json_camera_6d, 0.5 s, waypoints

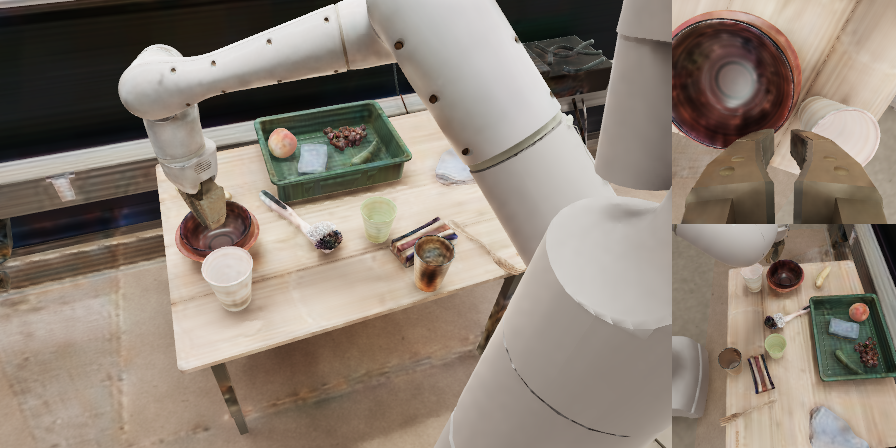R -228 -8 845, 11 76 64, 72 39 -58, 37. Camera 754, 0 -69 -72
{"arm": {"position": [-0.228, -0.008, 0.845], "rotation": [0.689, -0.522, 0.503, 0.716, 0.387, -0.581], "gripper": 0.037}}

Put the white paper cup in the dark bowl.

{"arm": {"position": [-0.230, 0.036, 0.809], "rotation": [0.424, -0.651, 0.629, 0.895, 0.198, -0.399], "gripper": 0.037}}
